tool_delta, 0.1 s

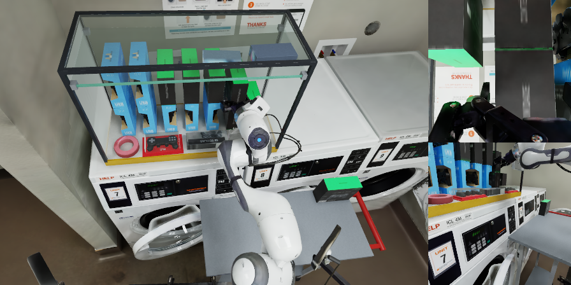R 146 797 798, -11 41 91, -99 -1 -11, 85. Camera 1028, 5 81 58, 100 -7 0

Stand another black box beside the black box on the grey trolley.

R493495508501498500499
